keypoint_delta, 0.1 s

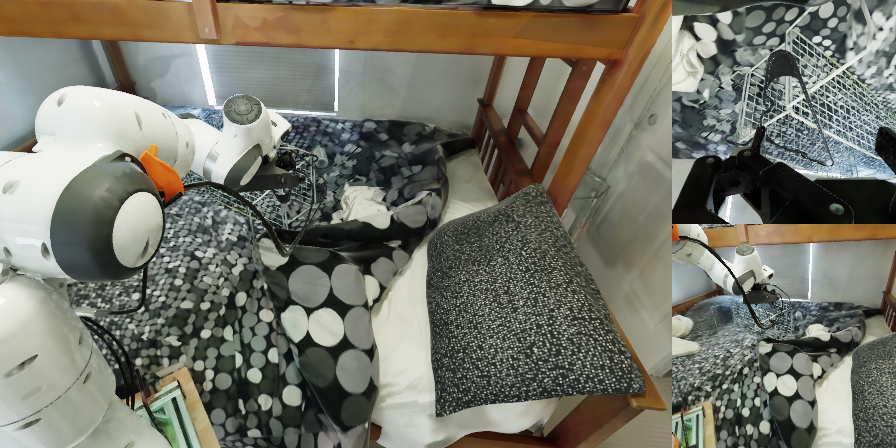R -188 532 838, -5 79 61, -99 2 -11, 89. Camera 906, 0 65 76, 100 0 0

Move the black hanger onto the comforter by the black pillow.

R537525519466510502483503474
